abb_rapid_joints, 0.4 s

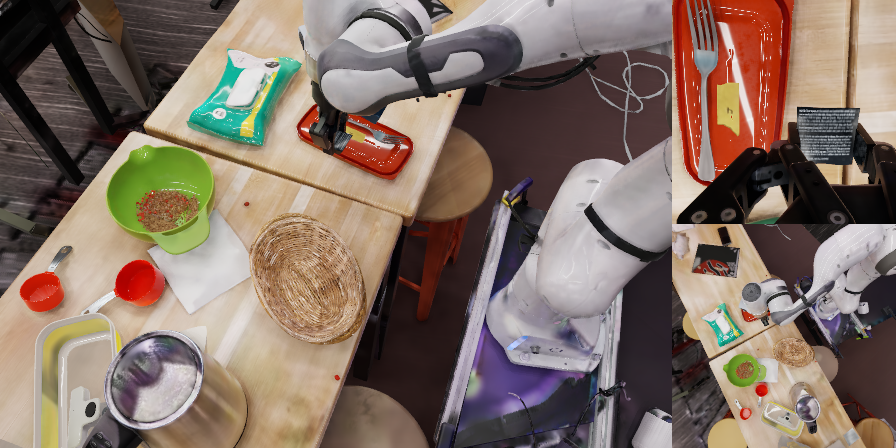R joints -6 -18 -9 -140 -2 123 -7, 428 -114 98, 0 0 -100, 12 99 0, 43. Camera 215 482 848, 17 -49 -86, -95 -33 -1
MoveAbsJ [-5.6,-18.2,-9.1,-139.8,-2.4,123.1,-6.5], vmax, fine, tool0;
g_MoveTo 43.1;

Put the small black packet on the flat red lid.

MoveAbsJ [-8.3,-9.7,-13.1,-133.3,-1.8,124.9,-9.0], vmax, fine, tool0;
g_MoveTo 2.4;
